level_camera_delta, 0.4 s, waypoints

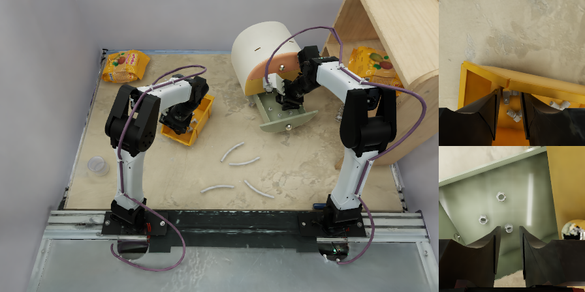R 223 808 587, -51 85 16, 2 -17 99, 28. L -164 859 520, -51 85 12, 23 0 97, 33. Camera 879, -1 89 46, 100 1 0

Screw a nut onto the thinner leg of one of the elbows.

R501501500500500499472 L500502500501500499467
